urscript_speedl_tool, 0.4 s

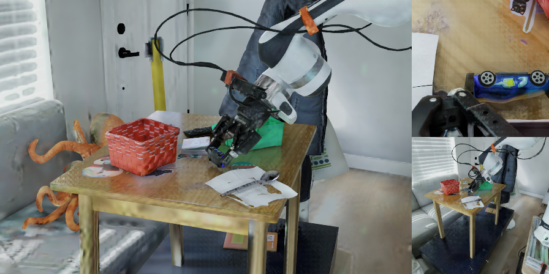R 26 460 1191, -64 70 -31, -45 -3 89, 68. Camera 486, 0 33 95, 100 0 0

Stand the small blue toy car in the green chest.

speedl(in_tool([0.008, 0.031, -0.076, 0.14, -0.33, -0.60]), a=5)
rq_move(176)
